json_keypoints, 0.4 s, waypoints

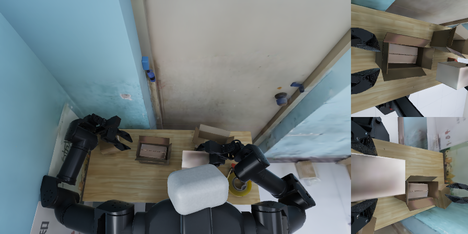R 302 -41 222, 3 66 -75, 100 -6 -1, 87. L 395 303 190, -19 -61 -77, -98 9 17, 37. Camera 20 49 1310, 43 1 -90, 0 -100 -1
{"right": {"points": [298.9, -120.2, 312.9, 248.9, -38.5, 222.9, 356.1, -44.4, 222.0]}, "left": {"points": [418.2, 376.6, 282.3, 367.4, 306.0, 194.8, 423.3, 300.7, 185.2]}}

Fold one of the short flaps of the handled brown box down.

{"right": {"points": [324.6, -146.6, 351.6, 280.6, -65.1, 261.0, 377.8, -70.6, 261.2]}, "left": {"points": [418.3, 377.9, 282.1, 367.6, 308.1, 194.1, 422.8, 302.8, 184.4]}}
